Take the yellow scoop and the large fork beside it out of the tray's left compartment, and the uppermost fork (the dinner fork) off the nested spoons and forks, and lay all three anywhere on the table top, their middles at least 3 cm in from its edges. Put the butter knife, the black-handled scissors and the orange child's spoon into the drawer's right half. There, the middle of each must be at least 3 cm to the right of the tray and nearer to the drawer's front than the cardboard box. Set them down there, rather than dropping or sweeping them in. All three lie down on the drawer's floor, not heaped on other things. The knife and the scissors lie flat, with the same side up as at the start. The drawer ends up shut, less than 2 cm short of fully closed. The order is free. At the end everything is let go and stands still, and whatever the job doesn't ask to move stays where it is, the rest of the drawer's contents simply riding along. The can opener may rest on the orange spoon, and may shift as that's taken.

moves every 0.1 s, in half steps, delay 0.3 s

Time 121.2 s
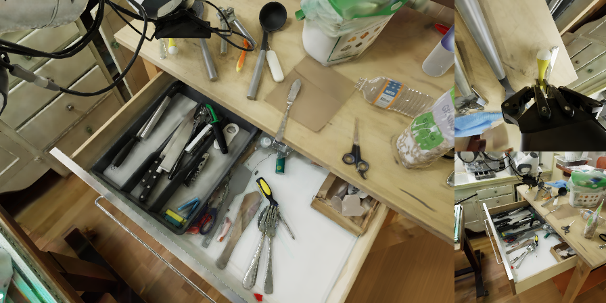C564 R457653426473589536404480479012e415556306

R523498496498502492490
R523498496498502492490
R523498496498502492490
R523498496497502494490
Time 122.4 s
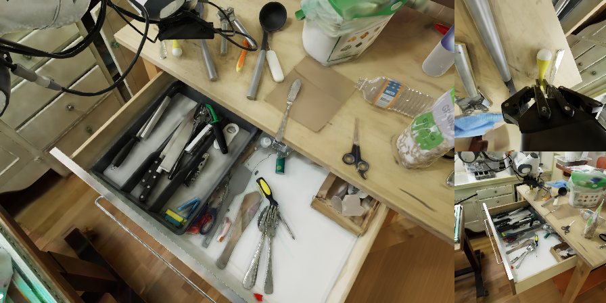C564 R459654426476591535404483479012e414557307

hold
hold
hold
hold
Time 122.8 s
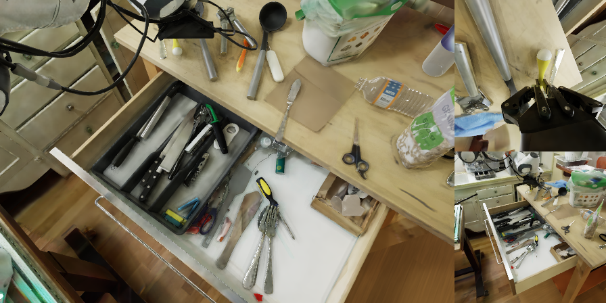C564 R460654426476591535404483479012e414557308

hold
hold
hold
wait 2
R500498500500500500514
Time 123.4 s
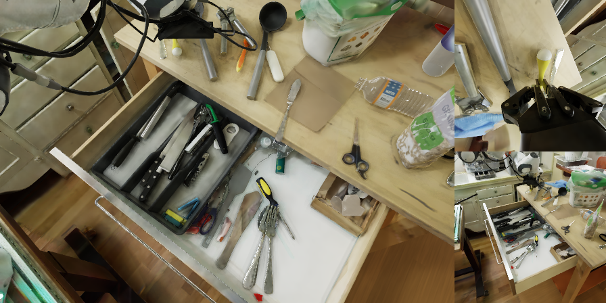C564 R459654426476591535404482479012e414557308

R500498500500500500514
R500498500500500500514
R500498500500500500506
hold
hold
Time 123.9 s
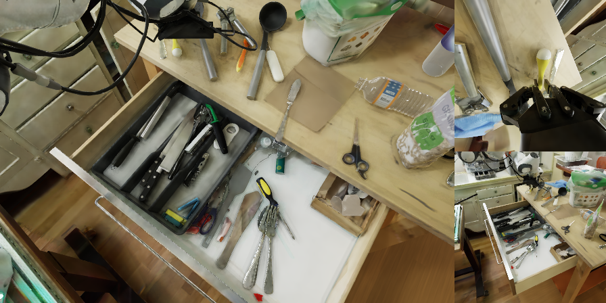C564 R459654426476591535404482479023e414557308

hold
hold
hold
hold
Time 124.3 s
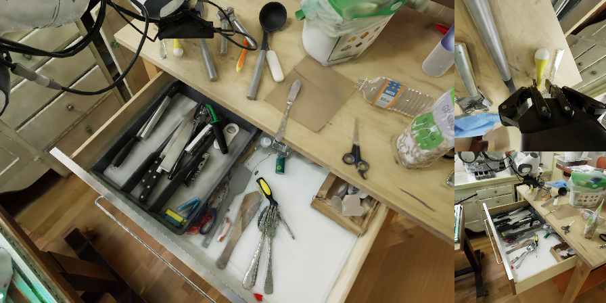C564 R459654426476591535404482479026e414556307

hold
R502476497
R503452495
R508430490
R510414485
R527420476498506499500
R543432469497512496500
R560460462494518494500
R574484457493520492500
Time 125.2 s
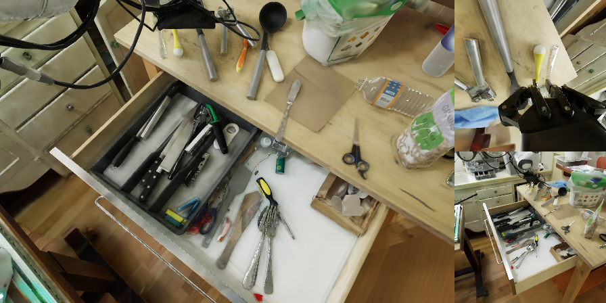C564 R461645425476591535404483480026e413554306

R580502455491522491500
R583508457491522491500
R584508460491522491500
R587506463492522489500
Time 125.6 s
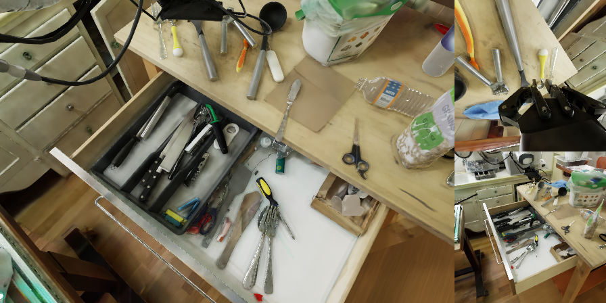C564 R470638420482592534402485488026e413551303

R587506466494522490500
R588510469494522490500
R590512470494522490500
R590516474494522490500
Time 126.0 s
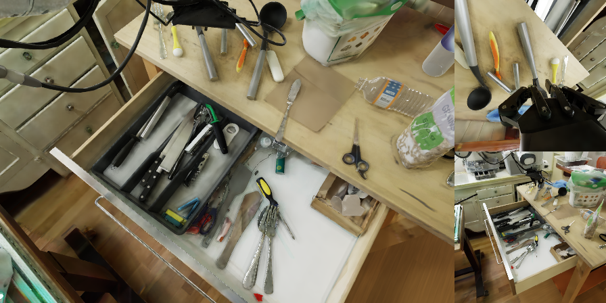C564 R480638414488594532401488498026e414551303

R567516487495516493500
R559516492497514494500
R551514494497512494500
R551514494497512494500
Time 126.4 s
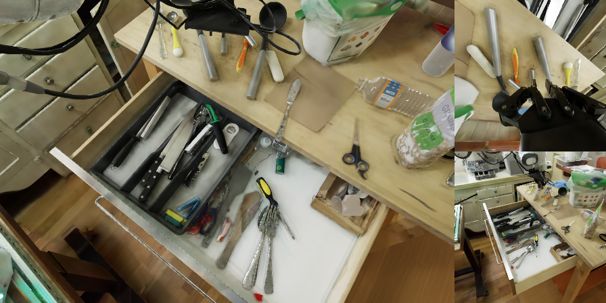C564 R493638407496596529401493510026e415552302

R544512495497510494500
R539512496497508494500
R533512498496506495500
R530512499497506496500
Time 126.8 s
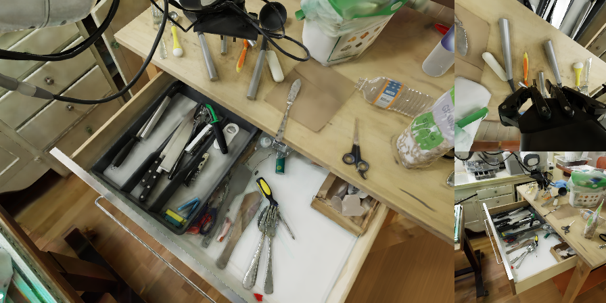C564 R501639404501596527402496518026e417554302

R530512500497506496500
R530512500497506496500
R528512499497504496500
R524512502
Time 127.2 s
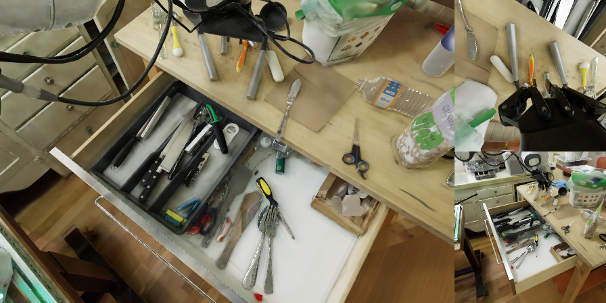C564 R505639402503596526402497522026e418556303

R518510505
R515510506
R511510509
R510510508
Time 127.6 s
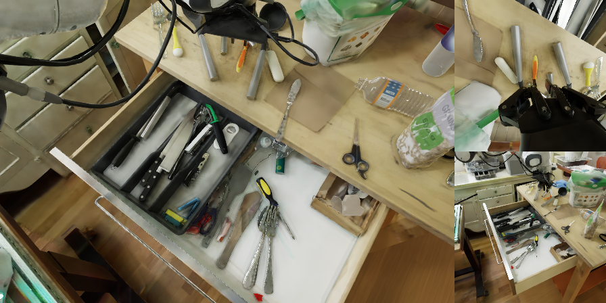C564 R508639401504597525403498524026e418557303

R508510507
R508510507
R508510507
R506508506
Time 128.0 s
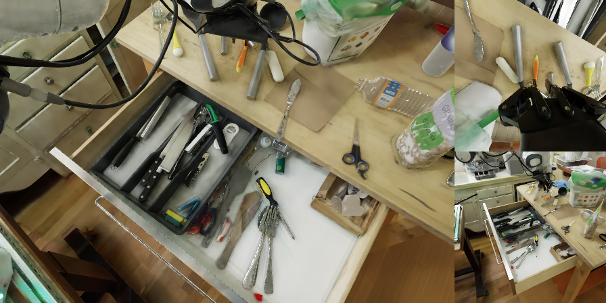C564 R508639401504597525403498524026e419558303

R503504502
hold
hold
hold
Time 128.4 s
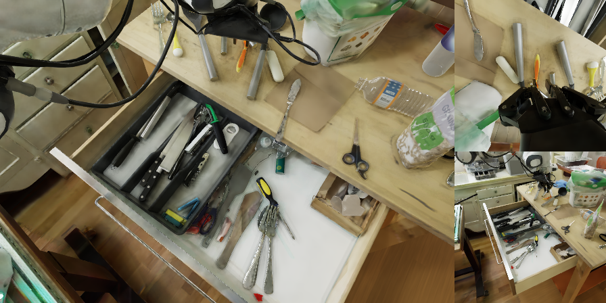C564 R509641402505597525403499524026e419560305

hold
hold
hold
R500520504500502500500
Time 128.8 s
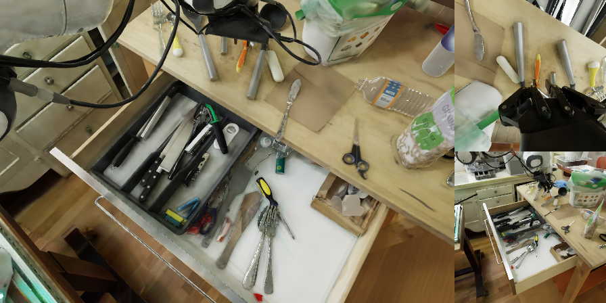C564 R509641402506597525403500524026e419560305

R501540510
R504558514
R507566516
R511554517
R512544516
R513534514
R512524511503502495500
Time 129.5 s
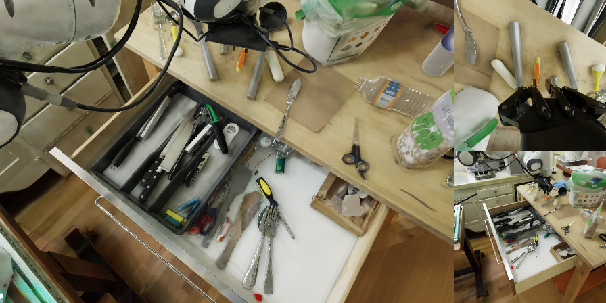C564 R508648402504597523403498524026e420563306

R511522509
R511520509
R510516508
R508516507
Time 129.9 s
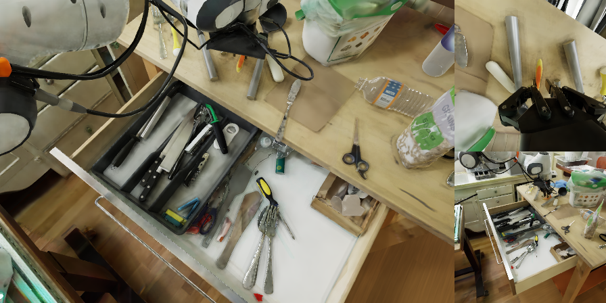C564 R509653403504597524403498524026e421566307

R507514508
R507514508
R507514508
R508516507
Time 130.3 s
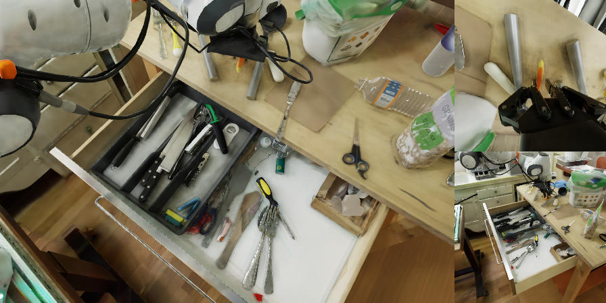C564 R509655403505597524403499525026e421567307

R508516507
R508512507
R508508507
R508504507502500497475
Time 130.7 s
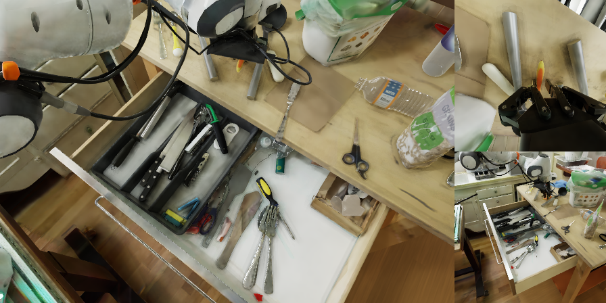C564 R509657403505597524403499525026e421568307

R508504507502500497475
R506504506502500497478
R504504505501500498486
R503504502501500498487
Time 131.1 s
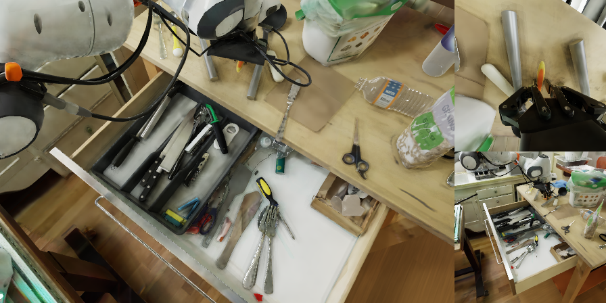C564 R509658404505597524403499525019e421568307

R502504501500500500487
hold
hold
hold
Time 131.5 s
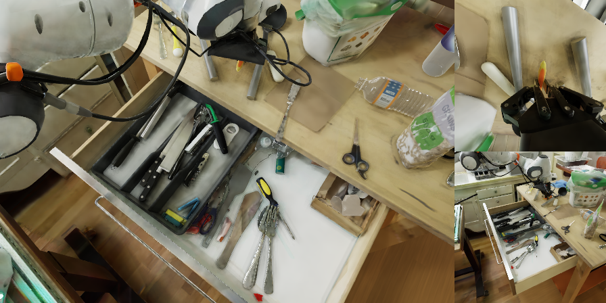C564 R510658404506597525403500525014e421569308

hold
hold
hold
hold
